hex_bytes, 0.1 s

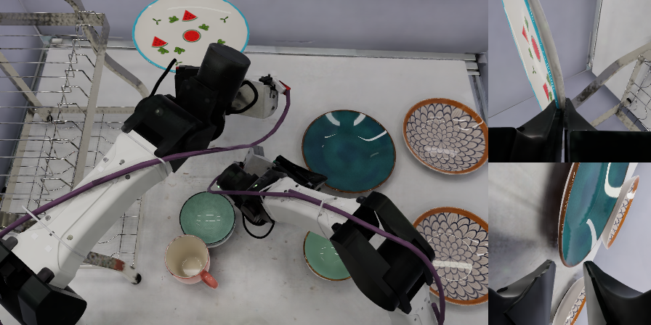R 164 854 364, 57 51 65, 33 -86 39, 30. L -84 591 455, 0 53 85, -2 85 -53, 3. Camera 908, 1 90 43, 100 -1 0

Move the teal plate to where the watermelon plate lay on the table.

8007FC84B8027FB7FCACD800800800800800800FFF
